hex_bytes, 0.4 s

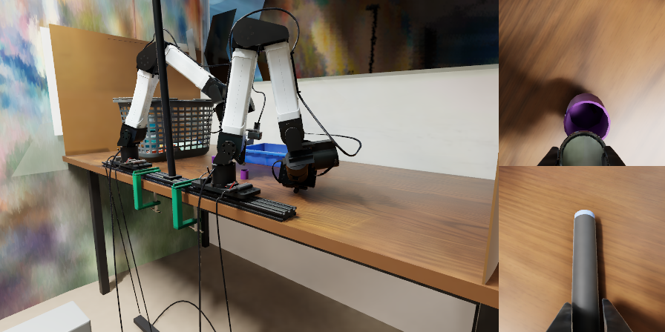R 151 228 869, 19 54 82, 96 6 -26, 14. L -30 176 983, 31 95 -7, -22 0 -98, 20. Camera 242, 0 20 98, 100 0 0

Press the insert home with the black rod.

800800800800800800EC180B7FF81D800800800DBF
